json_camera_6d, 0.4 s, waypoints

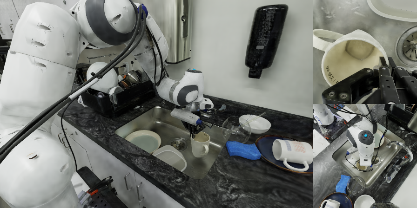R 191 166 810, 9 89 45, -69 -27 67, 6. Camera 498, -5 -90 -44
{"arm": {"position": [0.191, 0.166, 0.810], "rotation": [-0.718, 0.371, -0.590, -0.690, -0.268, 0.672], "gripper": 0.006}}

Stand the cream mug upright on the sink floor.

{"arm": {"position": [0.194, 0.165, 0.813], "rotation": [-0.717, 0.379, -0.585, -0.690, -0.265, 0.674], "gripper": 0.000}}
